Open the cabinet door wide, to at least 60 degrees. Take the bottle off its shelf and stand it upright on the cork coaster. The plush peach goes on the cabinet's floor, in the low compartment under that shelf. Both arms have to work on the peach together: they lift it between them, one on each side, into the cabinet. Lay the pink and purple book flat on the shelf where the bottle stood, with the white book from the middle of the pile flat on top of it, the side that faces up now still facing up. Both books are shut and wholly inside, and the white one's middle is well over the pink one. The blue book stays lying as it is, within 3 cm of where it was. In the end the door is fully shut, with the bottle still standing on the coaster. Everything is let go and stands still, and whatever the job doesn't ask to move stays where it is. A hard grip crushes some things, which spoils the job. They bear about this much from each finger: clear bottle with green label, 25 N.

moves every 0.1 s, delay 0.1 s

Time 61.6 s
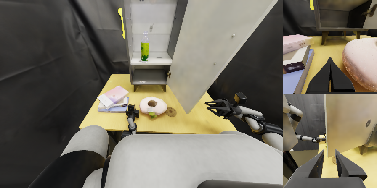C544 R596595319403500525525499597031e610585223 L489636355518500598598500482000e470611226

R499525497
R498523497500501501494
R498526498501502500500
R496535496e501501504
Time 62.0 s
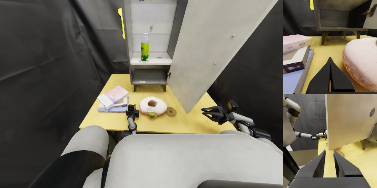C544 R595608318404501527527500596023e609586223 L489636355518500598598500482000e470611226

R498521497e504496503
R493519499500503501494
R487522501501505500494
R484525499500504501500
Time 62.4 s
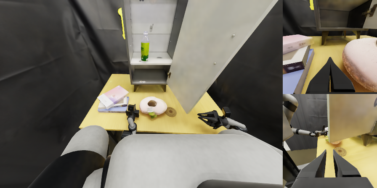C544 R592620317405501530530499595016e609587224 L489636355518500598598500482000e470611226

R479521499500506502494e497501495
R473517502500508501494e497500493
R470514500500505501500
R468510501500506501500
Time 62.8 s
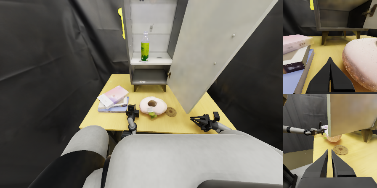C544 R585628317407501538538500593010e607589222 L489636355518500598598500482000e470611226

R465506505500508501500
R461504503500508502500
R463505505500512502495
R464506508500515502495
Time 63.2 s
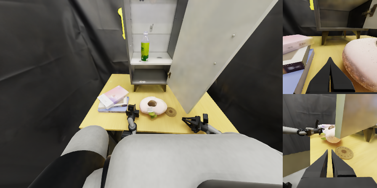C544 R573631319412501548548499588008e603591218 L489636355518500598598500482000e470611226

R471504510500517502495
R481501512500518502500
R489498515500520501500
R492497516500520501500
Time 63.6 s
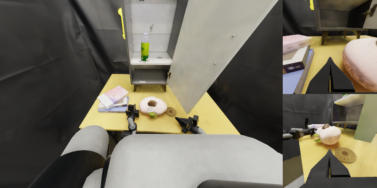C544 R563634325429501570570499571000e594596211 L489636355518500598598500482000e470611226

R494498516500520502500
R496498516500521502500
R496497516500521502500
R496496516501521501500e481508499
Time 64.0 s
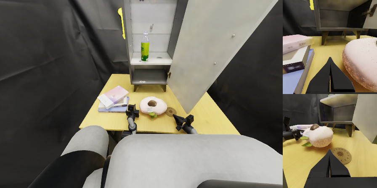C544 R562635330448501585585500552000e586599209 L489636355518500598598500482000e470611226

R497496520501520501500e484509506
R497496525501519501500
R501493532501515501500
R501494531501510501500
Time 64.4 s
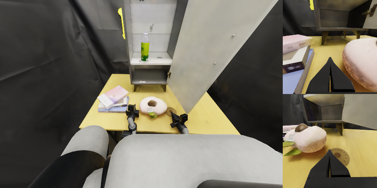C544 R560636337472501596596501528000e579603211 L489636355518500598598500482000e470611226

R503497527501508500500e499508523
R502498522501507501500e502505520
R499498517500504501500
R501498510
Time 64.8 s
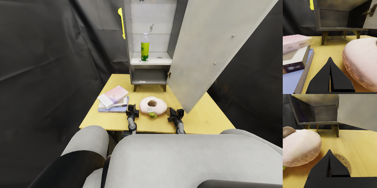C544 R561636346482500598598501518000e576607218 L489636355518500598598500482000e470611226

R500497509500502500500
R500499509
R500498510500503501500
R500497510500503501500
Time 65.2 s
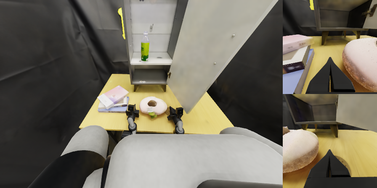C544 R562636349484500599599500516000e576608221 L489636355518500598598500482000e470611226

R499498509
R500499509500502501500
R499498507
R498498504
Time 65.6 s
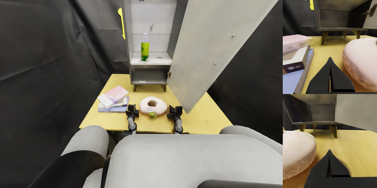C544 R562636352486500599599501514000e575609223 L489636355518500598598500482000e470611226

R499498502
R500498502
R500498502
R499498502
R499498501
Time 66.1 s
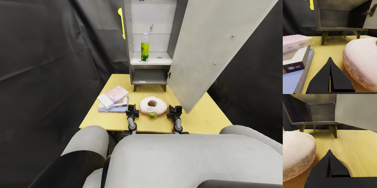C544 R562636353487500599599501513000e574609224 L489636355518500598598500482000e470611226

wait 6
R499499500 L504499501500501500500
R497499500 L508499502
R493499500500501499500 L516499505500503500500
R491498500 L520500505500503501500
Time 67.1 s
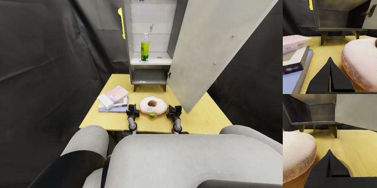C544 R560636353488501599599501512000e574609224 L492636356520500598598500480000e470611227

R493498500 L514499504
R494497501 L511499503500501500500
R492497501501501500500e488502499 L510500503
R491497501e487502499 L512500502
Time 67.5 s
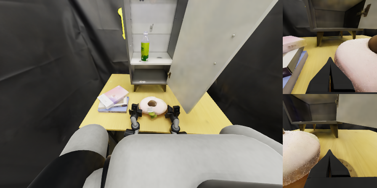C544 R558636353488501599599500512000e572610224 L497636357522499597597501478000e471612228

R492498501 L510500502
R491500499 L509501501
R491501499 L509501500
R491501499 L509501499
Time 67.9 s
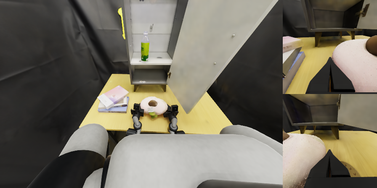C544 R556635354490499599599500510000e569610225 L500635357522499598598501478000e472612229

R490500499 L510501499
R489501499e490501498 L512500499
R489501499e491500498 L511500499e509500498
R490502498 L511499499499503499500e508500498
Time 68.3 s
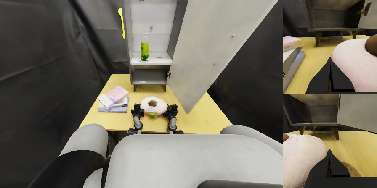C544 R555634354492499600600500508000e567611225 L500636358519499598598502481000e473612230

R490502498499497500500 L511499499499504499500
R490501498499497500500 L511501497499504500500
R490501498499497500500 L511500497500503499500
R490502497499497500500 L511500497500503499500
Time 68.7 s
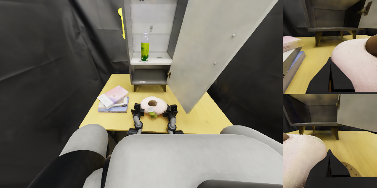C544 R555634354492499600600500508000e566611225 L500636358519500598598502481000e474612230

R490503497499497501500 L511500497500503499500
R490502497499497501500 L511498498500503499500
R490502497499497501500 L511498498500503499500
R490502497499497501500 L511499498500503499500
R490502497499497501500 L511499498500503499500
R490502498499497501500 L511498498500503499500
R490502498499497501500 L511499498500503499500
R490502497499497501500 L511499497500503499500
R491501498499497501500 L511498497500503499500
R491496498499497501500 L511493498500503499500
R491491498499496501500 L511489498500503500500
R490480501500496501500 L511478500500503500500
R490474503500496500500 L510472501
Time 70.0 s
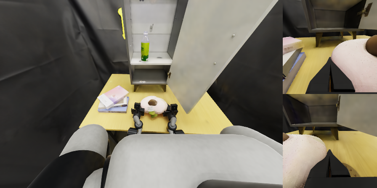C544 R555632355492500600600500508000e566611224 L500633358519500598598502481000e474612229

R487470508500495500500 L508467506500502499500
R484469513500495501500 L505467510
R481467520500494501500 L502463516501501499500
R480460526501494501500 L501458522502500498500e507502516
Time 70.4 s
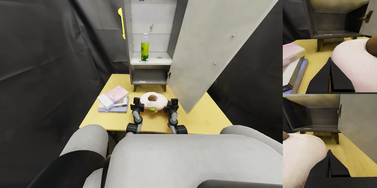C544 R553622358490501600600499510000e567611226 L498623361518502598598502482000e474612230

R478462530501494502500e494503529 L499460525e509502522
R477463531501494502500e492503532 L499460528501500498500
R476467533501493502500 L498463531
R476468535501493501500 L498465532502500499500
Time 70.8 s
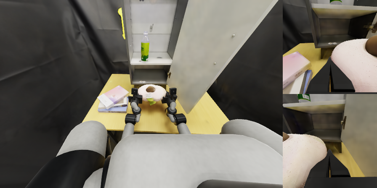C544 R549606372487501599599499513000e566612239 L494608373513502599599502487000e476613240

R477476536500493501500 L499471533
R480483534500494501500 L502478533501501499500
R483489524500495501500 L505487523
R485492525500495501500 L506488525501503498500
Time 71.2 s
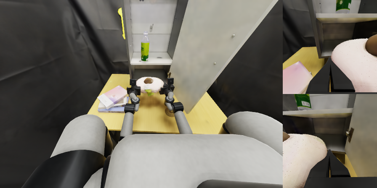C544 R546599384484500599599499516000e565611252 L490601384510500599599503490000e478612250

R486495531500495501500 L507492531500503498500
R488496524500496501500 L509492525500503498500
R490493524501497501500 L511489526502503498500
R489497530501497501500 L510495532501503498500
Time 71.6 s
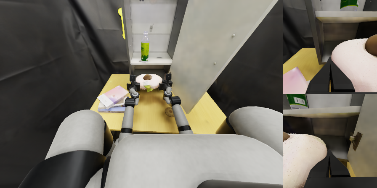C544 R545598394483501599599499517000e564609262 L489600393509501600600503490000e479610260

R490500524500497501500 L511495526501504498500
R490493525501496501500 L511488526502504498500
R490495530501496501500 L511491531502503498500
R491497524501497501500 L511492526502503498500
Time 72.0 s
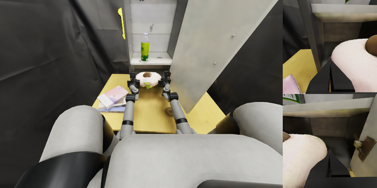C544 R544599405482502598598500518000e562605271 L489601404510502600599502490000e480607269

R491494520501497501500 L511489523502503499500
R490496521501497501500 L511492522502503499500
R491498521 L511493522501503499500
R490495516501497500500 L510490517502503499500
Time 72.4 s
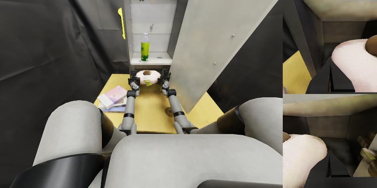C544 R545600414483502598598501517000e560601280 L489601413510502600600501490000e481602278

R490497512501497500500 L510493513502503499500
R491500509501497501500 L511496511502503499500
R491503507501497501500 L511498509501503499500
R491502506 L511497508501503499500
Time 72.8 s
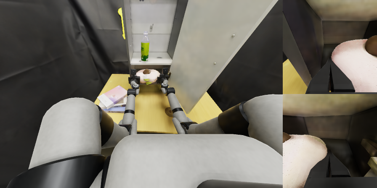C544 R545601419482501598598501518000e559597284 L489602418510502600600501490000e482599283

R491500505 L510495507502503499500
R491502504 L510498506502503499500
R491505504 L511500505501503500500
R491505502 L511500503500503500500
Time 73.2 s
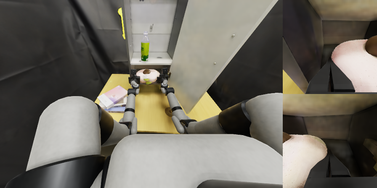C544 R545601421482500598598501518000e558596287 L489603420510500599599501490000e482598285

R491503500 L510499501
R490500499 L510499500
R490500499 L510498501
R490500499 L510499501
R491500499 L510499500
R492501499 L509498500
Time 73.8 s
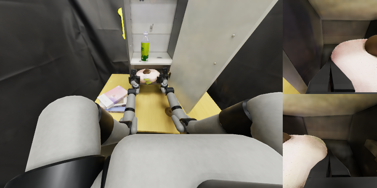C544 R545601422482500598598500518000e558595288 L490603420510501599599501490000e482597286

R491501499 L509498500
R491500499 L509498500
R491501499 L509498500
R491500499 L510498500
R491500499 L510498500
R492500499 L510498500
R492500499 L509498500
R494500498500499500500 L508498500
R497500498500501500500 L506498499501501499500
R504500496500505500500 L501498498501499499500
R509500495500508500500 L497497497501497500500
R513500494500510500500 L493500496500495500500
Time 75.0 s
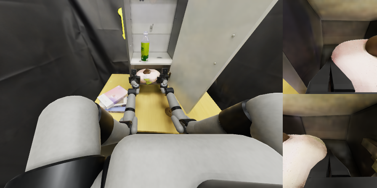C544 R546601421486500599599500514000e557596287 L490603420510500599599501490000e483597285

R517500494500511500500 L489500496500493500500
R516499486500509500500 L490500488500494500500
R513499478500506501500 L491501479499496500500
R507502468499503500500 L495505468
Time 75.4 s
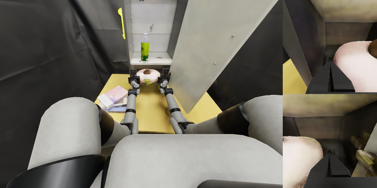C544 R549599416498498600600501502000e555600281 L488600416505498600600500495000e483600281

R507508463e497522462 L493509462
R505509473e493515472 L495511473
R494510480499498500500 L501510481498501500500
R483506480500494500500 L508506482499504500500
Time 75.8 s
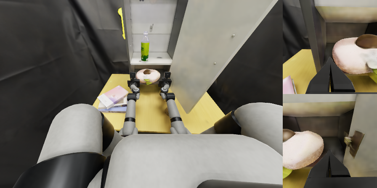C544 R550602405500500600600501500000e554606272 L488602407505500600600500495000e483606271

R473502481501491500500 L516505482500507500500
R473507484499491499500 L520511486499509501500e499505486
R470511487498491499500 L521510490499510500500
R470508489499490500500e499502491 L520505492499510500500
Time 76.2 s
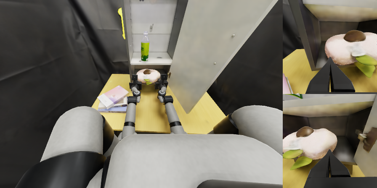C544 R538603400488500599599501512000e554608267 L495605401515500599599500485000e482608267

R479504501500490500500 L518501502500511500500
R486503511500490499500 L516501511500511500500
R496501523500493499500 L510499523500506500500
R506494531 L502496530
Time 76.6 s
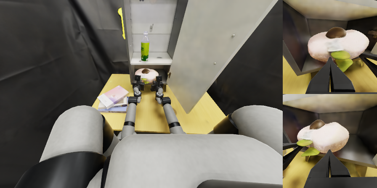C544 R529607401473502596596500527000e554607268 L503606403530501595596500470000e481607269

R508493533 L502495533
R505493533 L504493533
R507494533 L503492533
R508494533 L503493534
